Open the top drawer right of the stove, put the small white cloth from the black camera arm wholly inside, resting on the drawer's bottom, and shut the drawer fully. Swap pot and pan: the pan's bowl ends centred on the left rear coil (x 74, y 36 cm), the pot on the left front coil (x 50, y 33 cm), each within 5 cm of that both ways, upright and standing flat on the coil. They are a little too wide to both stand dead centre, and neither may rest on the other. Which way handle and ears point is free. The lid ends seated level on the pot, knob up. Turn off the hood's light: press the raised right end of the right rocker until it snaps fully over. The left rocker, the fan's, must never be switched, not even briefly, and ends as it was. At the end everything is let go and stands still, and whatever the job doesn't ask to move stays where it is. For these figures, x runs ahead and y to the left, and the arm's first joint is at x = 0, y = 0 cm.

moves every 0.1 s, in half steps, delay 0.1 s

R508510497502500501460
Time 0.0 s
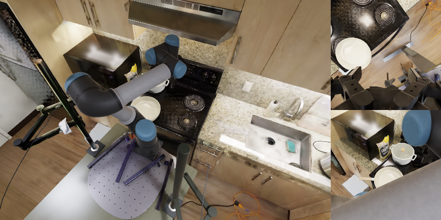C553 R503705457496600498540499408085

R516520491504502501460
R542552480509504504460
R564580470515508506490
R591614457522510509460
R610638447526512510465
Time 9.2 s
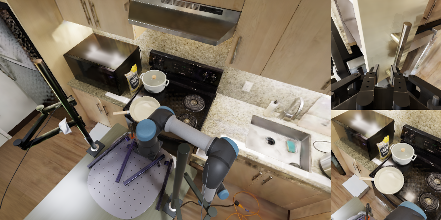C553 R578870387473550582481581445023

R413322605452428522500
R407326614449430519500
R399332619448434511500
R393338623448436507500
R386344622446438500540
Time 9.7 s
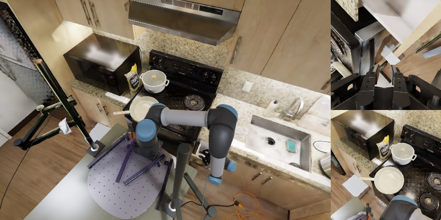C553 R565845403441562553497563423023

R382348623448440496540
R374352622448442490540
R368356619448444485540
R361360615451444478528
R355364610451446472514
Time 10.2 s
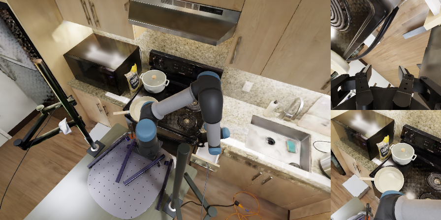C553 R548822422432572514524540412056

R347366602455448467500
R341370596457448461500
R332374586464450455500
R326376579468450451500
R322380569474452447500
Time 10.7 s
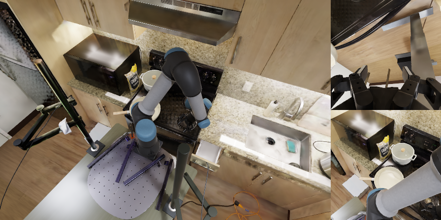C553 R525803438446582479553513416064

R316382560480452442500
R311384547490452440500
R309386536496452436500
R305390519506452436500
R303392507513452434500
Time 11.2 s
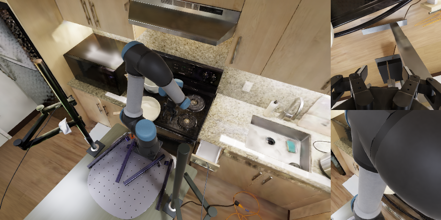C553 R498785448480590461572486432064

R302394489525452437500
R303396475533452438500
R304398456544450444500
R307400440551448449500
R314406417558446457500
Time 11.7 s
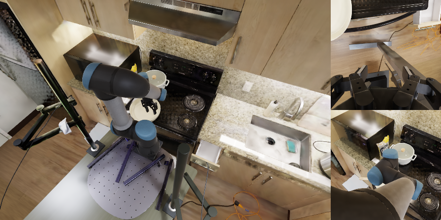C553 R468769447520594472579468448064

R320410400562444464500
R331416378566442475500
R340422362567438484500
R353424346565434494500
R366428334564430502500
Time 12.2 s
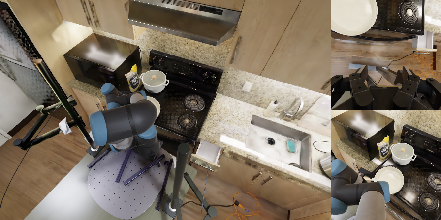C553 R440756433540591512587467462064

R378422326558426510500
R389418320552422515500
R397404323546420520500
R399392326540420523500
R400376335533422524500
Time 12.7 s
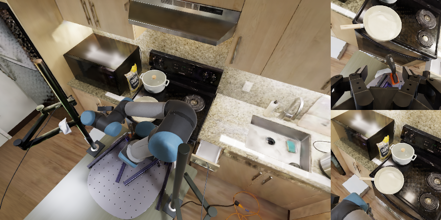C553 R421744408523583550597479490064

R400364341528424526500
R398354351524430525500
R396346357522434526500
R394342363523440524500
R391338368521444523500
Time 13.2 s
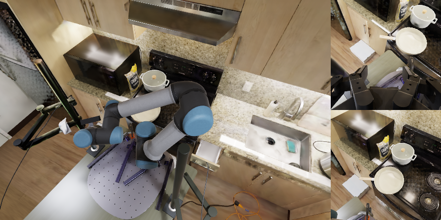C553 R405724385490575565596491525064

R391336370523448524500
R392334373523452524500
R399344382522458522500
R406352389522462522500
R425382412517470517500
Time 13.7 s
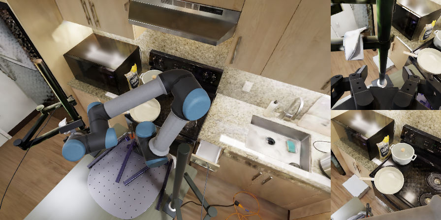C553 R389700365464565567587498549064

R443408432514476514500
R463440457510484508500
R479462477507490505500
R489480489504496501500
R495488496
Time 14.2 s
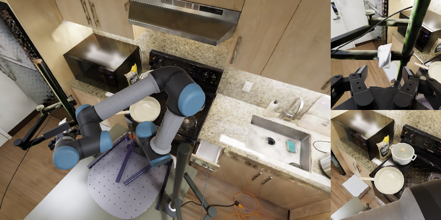C553 R380687356452558566581501558064

R498494499
R500496500
hold
hold
hold
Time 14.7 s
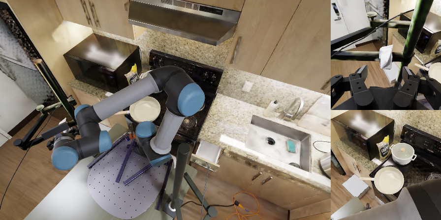C553 R380686355452557566581500559064

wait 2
R494512509
R488522519
R475546535
R464568552
R458578561
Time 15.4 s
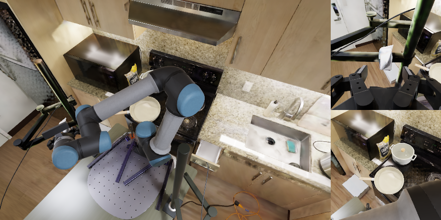C553 R379688357452557566581500559064

R457582565
R462572558
R467560549
R477542536
R487528523
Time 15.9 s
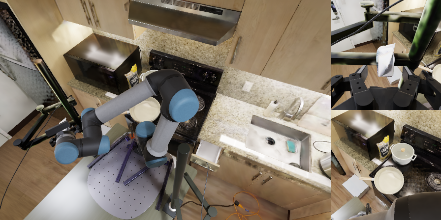C553 R372698365452557566581501559064

R493518512501498498460
R497512507501498498460
R499508504501498498460
R501506503
R501506503500500500460
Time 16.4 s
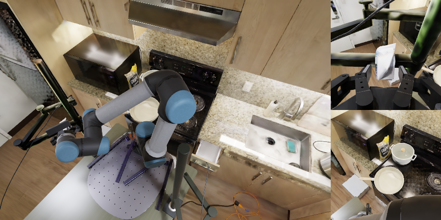C553 R371700367451557566581500559044

R502504501500500500463
R500504500500500500468
R500502500500500500469
R500502500500500500469
hold
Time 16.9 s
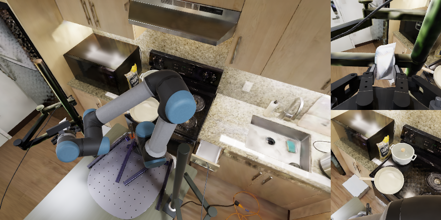C553 R371701368451557566580500559031

hold
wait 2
R503488499
R503476499
R514452482
R525432465
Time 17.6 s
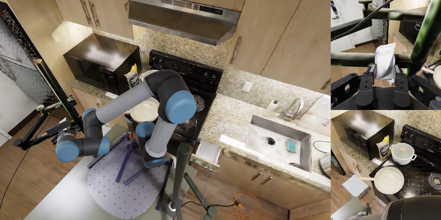C553 R371700368451557566580500559031

R540416443
R554408425
R552418428
R549428436
R536448454
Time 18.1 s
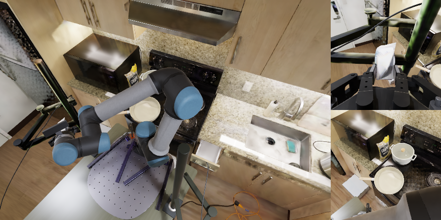C553 R377690360452557566580499559031

R525464471
R513476484
R507484492
R503488497
R501490498
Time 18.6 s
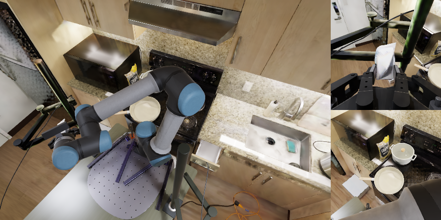C553 R380686355452557566580499559031

R501490498
R501492498
R500496500
hold
hold
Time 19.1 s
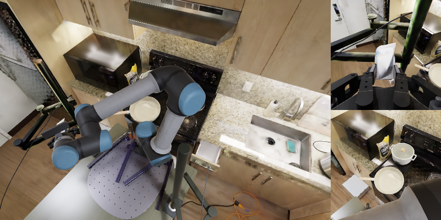C553 R380684355451557566581500559031

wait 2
R506514502497500497490
R514526503494502493490
R535560510487504488490
R554588515479506483490
R577624529474512479490
R596648541469516475490
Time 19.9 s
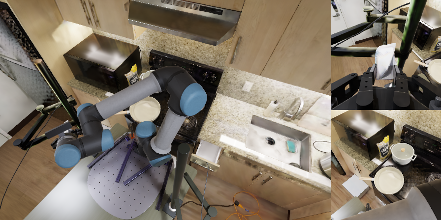C553 R384690356454562564581500558031

R602660562471524475490
R607666582476532475490
R601658607484538476490
R595650629489544478490
R587636649497550480490
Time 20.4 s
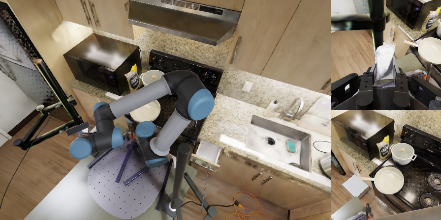C553 R398712366470574560588497547030

R582622662503552482490
R578606676508554480490
R577594684511554478490
R579580691510554474490
R582568694507552471490
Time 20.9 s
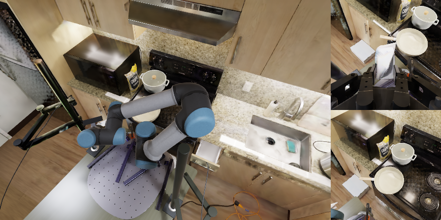C553 R409729391494575566597488522030

R587554697501550466490
R592544694495548464490
R603538690485544462490
R611536685476540462490
R624544675463536464490
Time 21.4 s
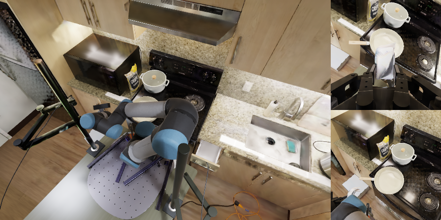C553 R421737420524573564596472497030

R634550666453532466490
R646562651443526471490
R655570640436524477490
R664576622432518486490
R672582610431516494490
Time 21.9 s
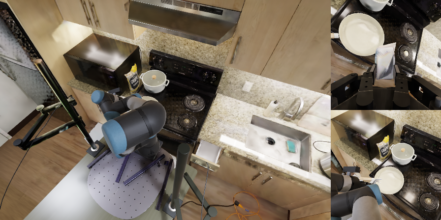C553 R441745445546580539588454491030

R678586593432512503490
R683588580434508508490
R687588566439504517490
R691588555442502522490
R695590541448500529490
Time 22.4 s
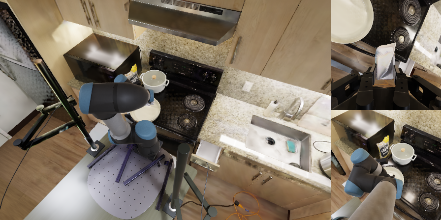C553 R467757459547588507588452502030

R697590529452498533490
R698590517460496536490
R698590506465494538490
R699590493471494540490
R698592485477492540490
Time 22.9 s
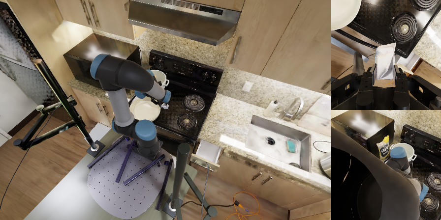C553 R496770464533593485594469512030

R696594473484490541490
R693596465489490543490
R690598456496488542490
R687600448501486541490
R684602440506486539490
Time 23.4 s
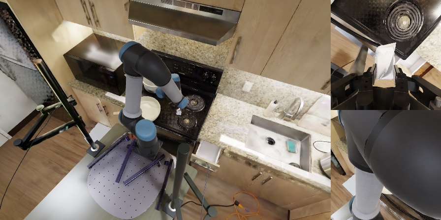C553 R526784460514597478598490518030

R680604432510484539490
R674608425516484536490
R670610420521484534490
R664616413526484532490
R658620408529484529490
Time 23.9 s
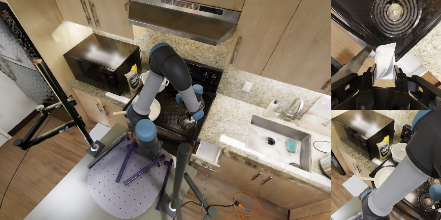C553 R553799451496599484596508526030

R649626402533484524490
R642632398539484522490
R630640395542484519490
R623646392545484516490
R612656392551484512490
